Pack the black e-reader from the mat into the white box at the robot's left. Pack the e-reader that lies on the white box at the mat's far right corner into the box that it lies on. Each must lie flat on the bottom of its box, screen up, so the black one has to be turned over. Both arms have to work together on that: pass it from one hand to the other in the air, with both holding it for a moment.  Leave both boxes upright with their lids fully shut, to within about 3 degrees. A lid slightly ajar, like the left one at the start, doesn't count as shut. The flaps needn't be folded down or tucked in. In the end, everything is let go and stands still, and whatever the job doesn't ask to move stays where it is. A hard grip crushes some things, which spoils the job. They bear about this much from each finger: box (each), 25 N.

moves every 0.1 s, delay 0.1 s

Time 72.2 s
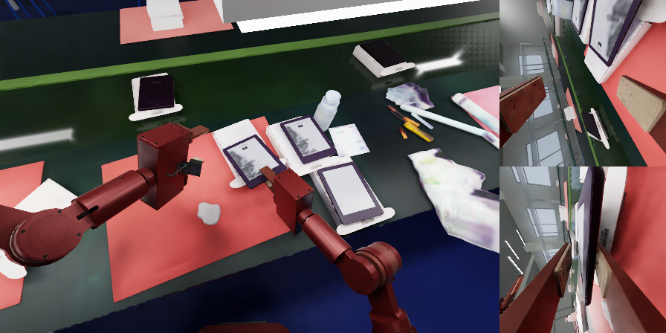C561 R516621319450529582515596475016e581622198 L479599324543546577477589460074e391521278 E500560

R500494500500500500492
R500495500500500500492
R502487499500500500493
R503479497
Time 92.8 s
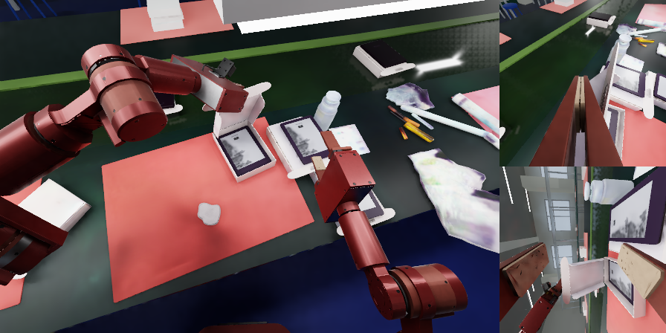C560 R545598324489514598501599486074e577620193 L500588356553562559575498434000e408571275 E500560

L505507489
L505508489
L505508490
L505507491
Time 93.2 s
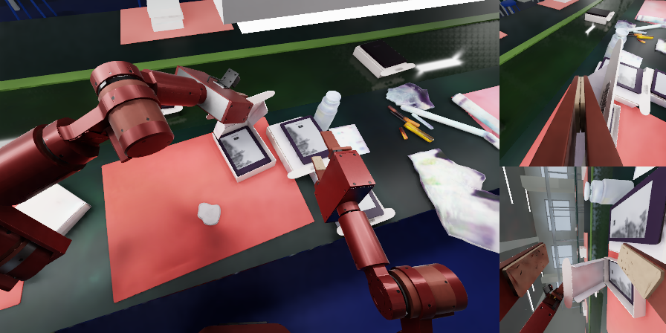C560 R545598324489514598501599486074e577620193 L502591352552562558575499434000e408573273 E500560

L505507490
L505508489
L505507490e498503498
L505508491e498502499
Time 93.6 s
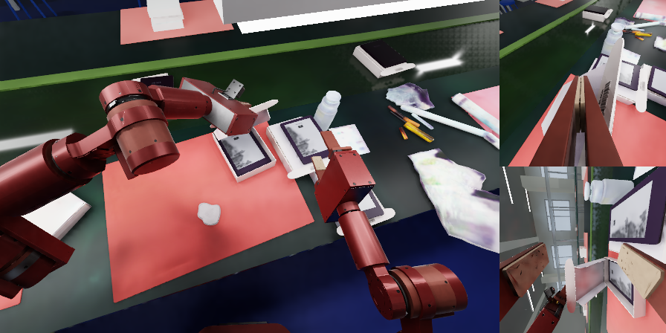C560 R545598324489514598501599486074e577620193 L505594348552562558575498434000e409576272 E500560

L504509491
L504509490
L504508491
L504509492
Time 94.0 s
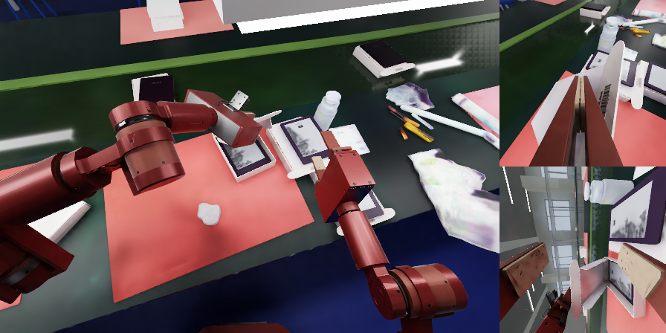C560 R545598324489514598501599486074e577620193 L507597344552562558575499434000e409578271 E500560

L504510492
L505511491
L504510492
L503510493
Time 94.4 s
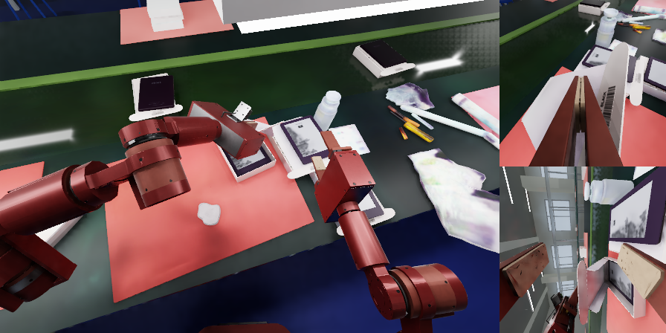C560 R545598324489514598501599486074e577620193 L508602340552562559575499434000e410582269 E500560

L503511493
L504512493
L504511493
L503511494
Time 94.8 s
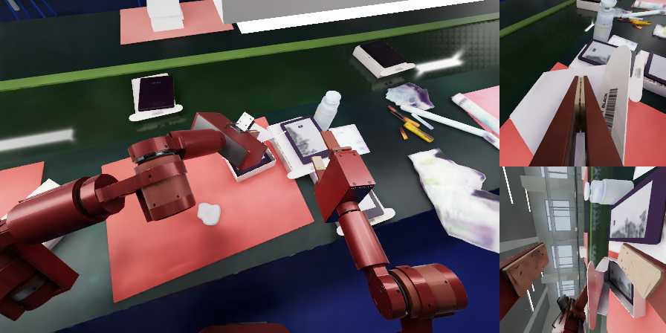C560 R545598324489514598501599486074e577620193 L510606338552562559576499434000e410585267 E500560

L503512494
L503512494
L502512495e498503498
L502512495e497503498
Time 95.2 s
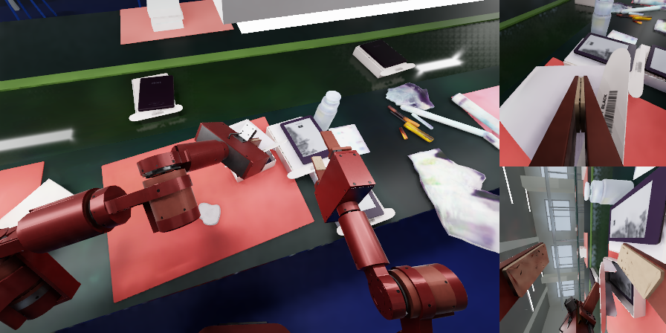C560 R545598324489514598501599486074e577620193 L512611335552562558575499434000e411588265 E500560

L502513496
L502513496
L501512496
L501513497
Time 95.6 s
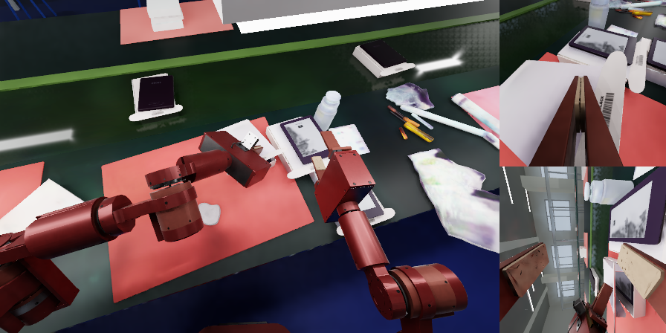C560 R545598324489514598501599486074e577620193 L513616333552562558575499434000e411590263 E500560

L502514497
L501514497
L501510498
L501509499
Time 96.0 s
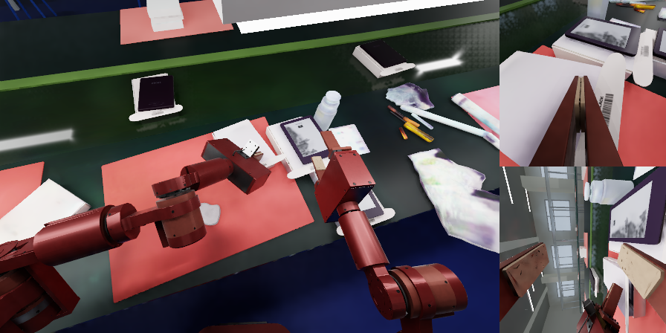C560 R545598324489514598501599486074e577620193 L513622332552562558575499434000e411592261 E500560

L500511499
L500510499
L500509499
L500505499
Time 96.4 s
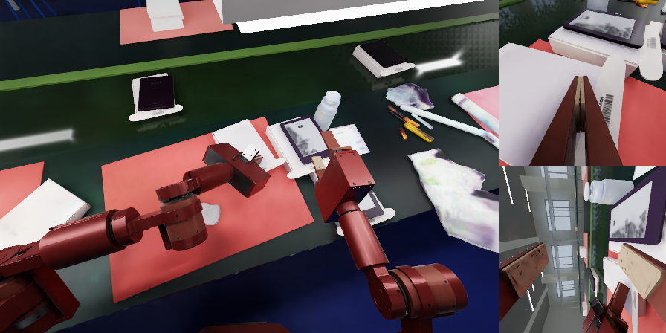C560 R545598324489514598501599486074e577620193 L513626332552562559575499434000e411594260 E500560

hold
L499485498
L498470496
L494470497
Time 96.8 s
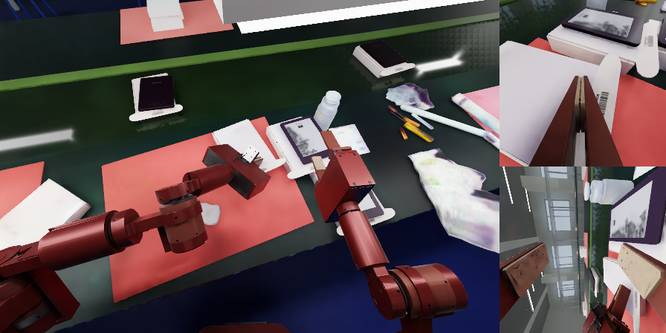C560 R545598324489514598501599486074e577620193 L513623330552563558575499434000e410593260 E500560

L490474498
L488475498
L489475498
L484478497500500500522
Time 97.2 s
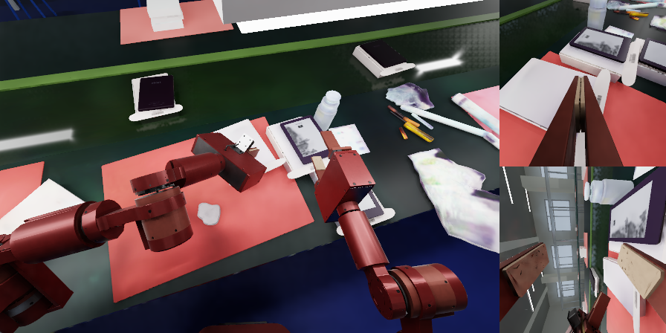C560 R545598324489514598501599486074e577620193 L509611329552562558575498434000e407590263 E500560

L480481496501500500522
L478483497501500500528
L478484497500500500522e480492504
L478483496500500500520e481491504
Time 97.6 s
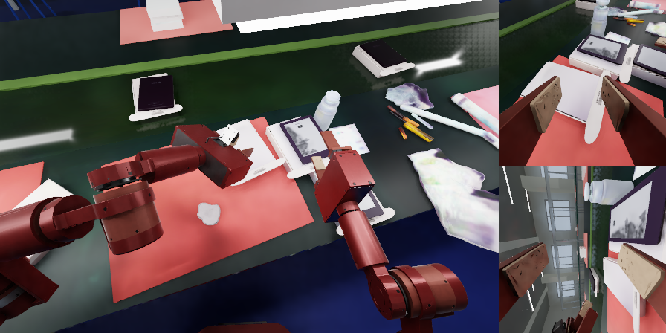C560 R545598324489514598501599486074e577620193 L501603327552562559575499434042e400587264 E500560

L478483496500500500515
L478483497500500500518
L478483497500500500515
L488490498
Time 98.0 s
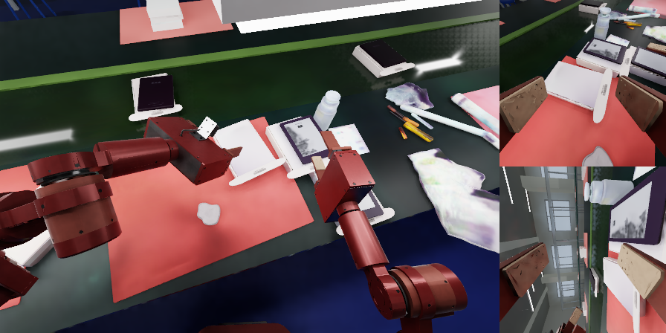C560 R545598324489514598501599486074e577620193 L491595325553562558575499434073e393584265 E500560

L497498500
hold
hold
hold
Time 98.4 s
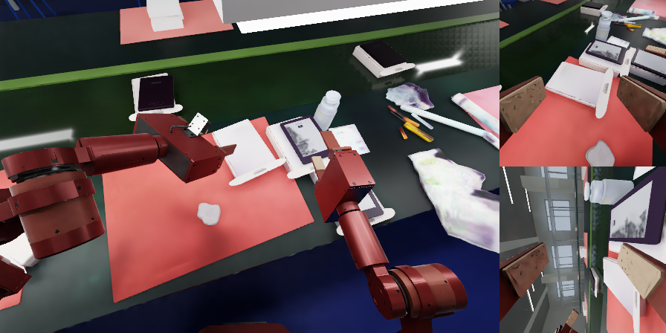C560 R545598324489514598501599486074e577620193 L489593325552562559575498434074e390584265 E500560

hold
hold
hold
hold
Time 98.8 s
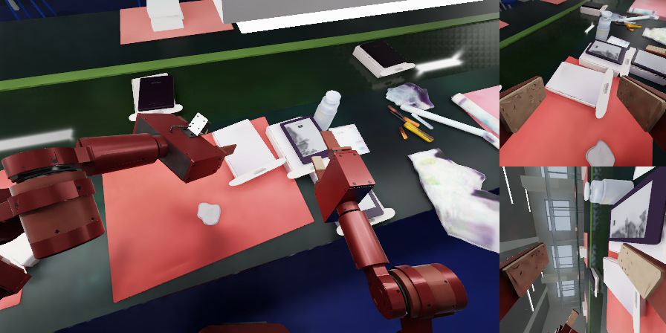C560 R545598324489514598501599486074e577620193 L489593325552562559575498434074e390584265 E500560

hold
hold
hold
hold
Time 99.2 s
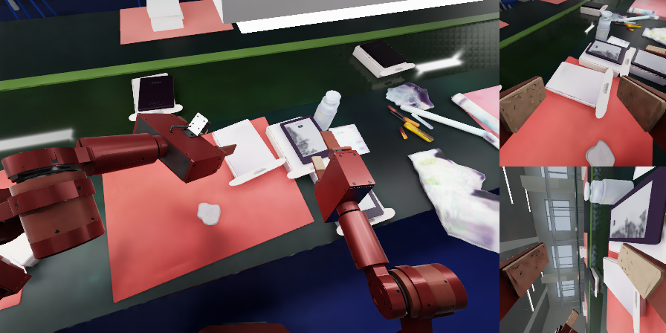C560 R545598324489514598501599486074e577620193 L489593325552562559575498434074e390584265 E500560

hold
hold
hold
hold
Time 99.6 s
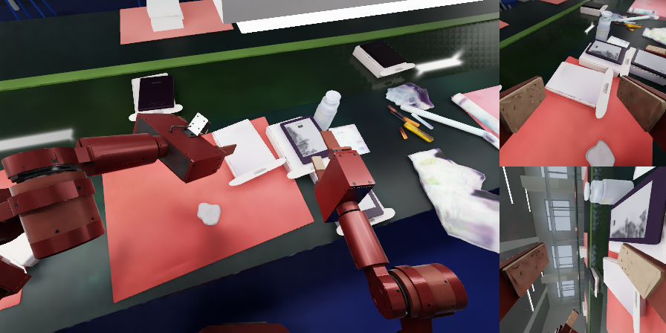C560 R545598324489514598501599486074e577620193 L489593325552562559575498434074e390584265 E500560

done
